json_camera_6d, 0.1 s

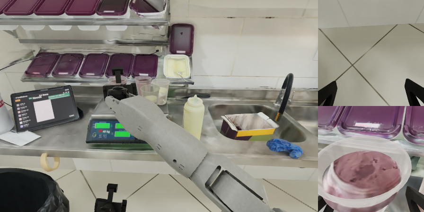R -176 -72 723, -21 -22 95, 98 -9 19, 89. L -217 461 754, -4 19 98, 99 10 2, 89. Base. Camera 466, 0 -88 -48
{"right": {"position": [-0.176, -0.072, 0.723], "rotation": [-0.041, -0.970, -0.238, 0.978, -0.088, 0.190], "gripper": 0.089}, "left": {"position": [-0.217, 0.461, 0.754], "rotation": [0.098, -0.976, 0.194, 0.994, 0.104, 0.018], "gripper": 0.089}, "base": [0.000, 0.000, 0.000]}

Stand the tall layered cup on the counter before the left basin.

{"right": {"position": [-0.178, -0.073, 0.729], "rotation": [-0.042, -0.970, -0.238, 0.977, -0.089, 0.192], "gripper": 0.090}, "left": {"position": [-0.216, 0.461, 0.754], "rotation": [0.098, -0.976, 0.194, 0.994, 0.104, 0.019], "gripper": 0.089}, "base": [0.000, 0.000, -0.001]}
